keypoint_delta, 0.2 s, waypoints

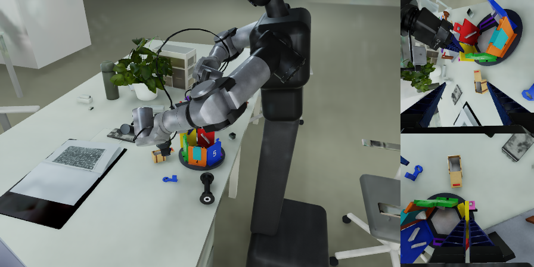R -56 746 1169, -35 93 -13, -37 -1 93, 8. L -133 687 1046, 22 61 76, 19 74 -64, 102. Camera 834, 0 54 84, 100 0 0

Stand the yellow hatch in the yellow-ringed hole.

R501503501504499486494499513 L500500500501503497499497503
